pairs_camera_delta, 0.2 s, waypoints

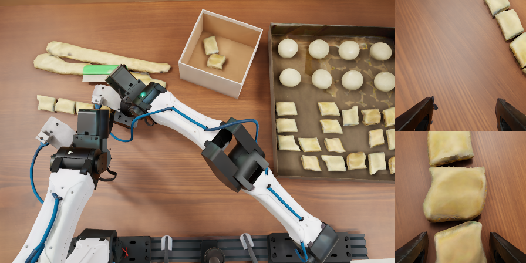R -228 -56 964, -54 12 83, 21 -94 28, 53. L -302 41 819, -55 -7 83, 51 -82 27, 52. Camera 919, -1 -29 -96

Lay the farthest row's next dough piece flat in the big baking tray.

R: position x=+2 y=+2 z=-1 rotation rx=-0.3 ry=+0.3 rz=-0.1 grip=+1 | L: grip=+1
